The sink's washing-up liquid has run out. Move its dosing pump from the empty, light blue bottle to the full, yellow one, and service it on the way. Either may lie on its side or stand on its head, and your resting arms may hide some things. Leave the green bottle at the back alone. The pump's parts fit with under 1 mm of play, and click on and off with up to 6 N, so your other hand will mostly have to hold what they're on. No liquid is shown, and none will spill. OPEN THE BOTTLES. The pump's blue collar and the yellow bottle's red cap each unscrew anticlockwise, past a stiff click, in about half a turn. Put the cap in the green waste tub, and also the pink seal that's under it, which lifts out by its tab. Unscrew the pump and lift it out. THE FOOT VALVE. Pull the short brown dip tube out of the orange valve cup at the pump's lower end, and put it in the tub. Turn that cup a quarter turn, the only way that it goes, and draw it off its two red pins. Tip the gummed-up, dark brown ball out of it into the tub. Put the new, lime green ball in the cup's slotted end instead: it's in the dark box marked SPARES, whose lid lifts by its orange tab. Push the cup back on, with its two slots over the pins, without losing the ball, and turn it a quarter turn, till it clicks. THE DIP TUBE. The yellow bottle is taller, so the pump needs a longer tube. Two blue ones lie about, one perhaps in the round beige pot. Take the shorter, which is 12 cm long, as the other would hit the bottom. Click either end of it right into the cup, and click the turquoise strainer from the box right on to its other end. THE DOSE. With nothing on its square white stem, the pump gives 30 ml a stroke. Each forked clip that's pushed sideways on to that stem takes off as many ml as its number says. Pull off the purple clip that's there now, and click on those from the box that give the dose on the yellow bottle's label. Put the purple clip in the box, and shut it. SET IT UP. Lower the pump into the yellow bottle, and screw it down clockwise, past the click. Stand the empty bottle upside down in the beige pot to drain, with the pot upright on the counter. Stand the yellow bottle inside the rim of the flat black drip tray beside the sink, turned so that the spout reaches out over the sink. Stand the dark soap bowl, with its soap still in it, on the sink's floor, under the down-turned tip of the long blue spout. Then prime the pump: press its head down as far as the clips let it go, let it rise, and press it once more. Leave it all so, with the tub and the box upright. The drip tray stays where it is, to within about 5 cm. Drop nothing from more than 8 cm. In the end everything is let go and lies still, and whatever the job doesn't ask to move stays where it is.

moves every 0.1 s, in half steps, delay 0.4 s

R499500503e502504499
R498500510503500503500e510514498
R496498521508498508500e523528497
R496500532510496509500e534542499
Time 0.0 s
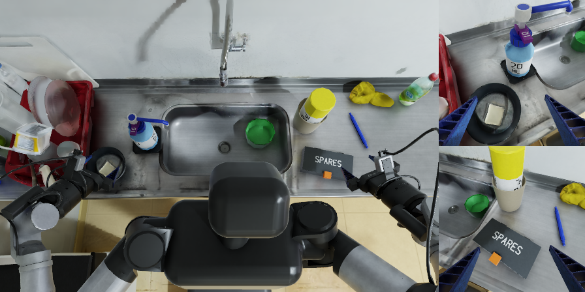C570 R613729320471559575593497538104e607646220 L404729319531558575592500462103e405689206

R494500542511494511500e540554503
R489498550512494514500e545562509
R483496557512492514500e546566517
R477496564512488512500e547566528
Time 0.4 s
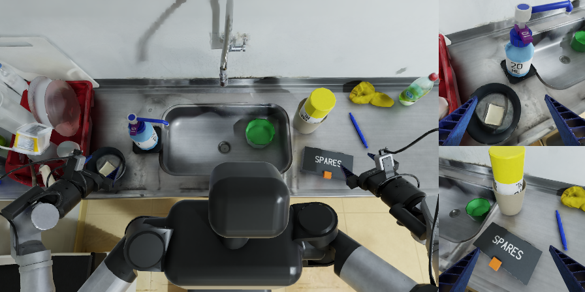C570 R613729324467555577592499539104e611651220 L404729319531558575592500462103e405689206

R473492570513486510500e546564537
R471488571512486508500e541560546
R469486571509486507500e537552552
R467482572509488505500e530542557
